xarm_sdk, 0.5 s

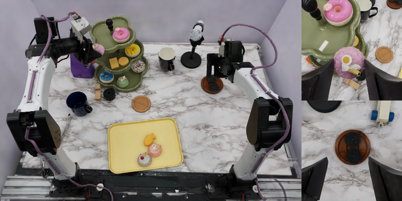R 477 -276 131, 71 4 -71, 5 -100 0, 74. L 454 233 295, 57 -73 -37, -80 -59 -6, 54. Camera -165 16 955, 51 0 -86, 1 -100 0
right.set_servo_cartesian([477.0, -275.6, 131.4, 179.9, -45.1, 3.1])
right.set_gripper_position(739)
left.set_servo_cartesian([453.5, 233.2, 295.3, -170.8, -68.0, -62.1])
left.set_gripper_position(538)

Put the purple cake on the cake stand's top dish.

right.set_servo_cartesian([476.9, -275.5, 131.6, 180.0, -45.2, 3.1])
right.set_gripper_position(740)
left.set_servo_cartesian([505.7, 260.2, 316.6, -177.2, -71.7, -55.2])
left.set_gripper_position(137)
